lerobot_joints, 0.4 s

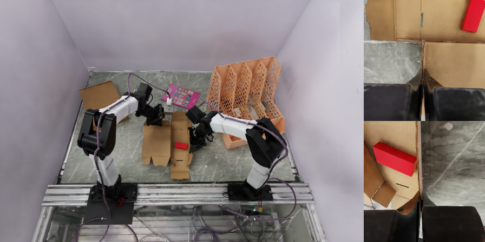R joints 42 102 64 -40 -14 43, 198 -42 40, -2 30 -95, 2 -95 -30, 2. L joints -18 104 72 -41 39 65, 326 108 75, 1 -68 -74, -100 -2 1, 1. Camera -186 43 943, 52 -4 -85, -1 -100 4
{"right_j1.pos": 41.9, "right_j2.pos": 102.1, "right_j3.pos": 63.6, "right_j4.pos": -40.5, "right_j5.pos": -13.7, "right_j6.pos": 42.5, "right_grip.pos": 2, "left_j1.pos": -17.9, "left_j2.pos": 104.4, "left_j3.pos": 71.5, "left_j4.pos": -41.0, "left_j5.pos": 39.2, "left_j6.pos": 64.8, "left_grip.pos": 1}

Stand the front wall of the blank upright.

{"right_j1.pos": 47.8, "right_j2.pos": 110.6, "right_j3.pos": 76.5, "right_j4.pos": -53.8, "right_j5.pos": -2.8, "right_j6.pos": 47.4, "right_grip.pos": 0, "left_j1.pos": -17.9, "left_j2.pos": 104.4, "left_j3.pos": 71.5, "left_j4.pos": -41.0, "left_j5.pos": 39.2, "left_j6.pos": 64.8, "left_grip.pos": 0}
